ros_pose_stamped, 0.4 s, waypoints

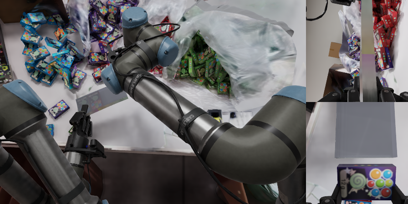R 571 73 149, -16 6 -98, 94 31 -14, 70. L 486 262 125, 99 -13 -6, -8 -21 -97, 23. Camera 81 22 1023, 43 -1 -90, -2 -100 0
right_pose: {position: {x: 0.5712, y: 0.0730, z: 0.1492}, orientation: {x: -0.585, y: -0.806, z: 0.026, w: 0.083}}
right_gripper: {position: 0.0698}
left_pose: {position: {x: 0.4858, y: 0.2620, z: 0.1246}, orientation: {x: -0.537, y: 0.490, z: -0.562, w: 0.395}}
left_gripper: {position: 0.0234}

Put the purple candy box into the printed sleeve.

right_pose: {position: {x: 0.5669, y: 0.0833, z: 0.1439}, orientation: {x: -0.584, y: -0.807, z: 0.026, w: 0.084}}
right_gripper: {position: 0.0696}
left_pose: {position: {x: 0.4858, y: 0.2620, z: 0.1247}, orientation: {x: -0.536, y: 0.490, z: -0.562, w: 0.395}}
left_gripper: {position: 0.0000}
